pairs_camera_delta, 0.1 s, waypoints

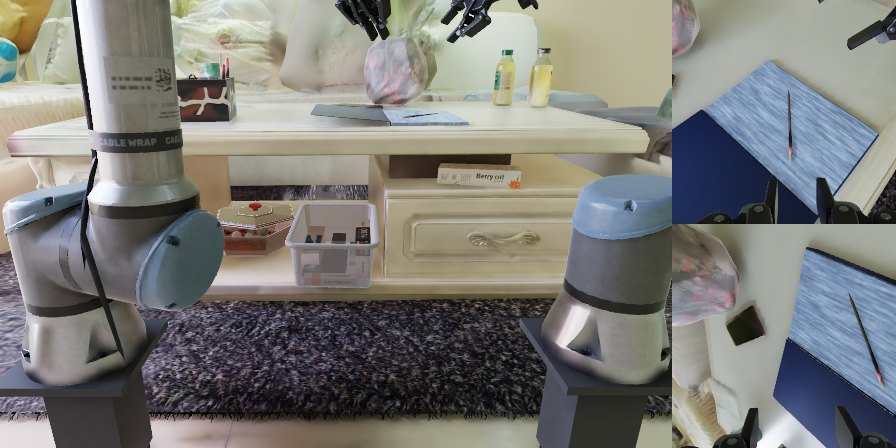R 256 -440 1069, -50 44 75, 12 89 -44, 56. L 90 -404 1001, 48 58 65, 66 25 -71, 30. Camera 277, -1 -94 -33

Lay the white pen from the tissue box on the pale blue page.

R: position x=+0 y=+0 z=+0 rotation rx=+0.0 ry=-0.1 rz=+0.0 grip=-1 | L: position x=-1 y=-3 z=-2 rotation rx=-0.1 ry=+0.0 rz=-0.1 grip=+1
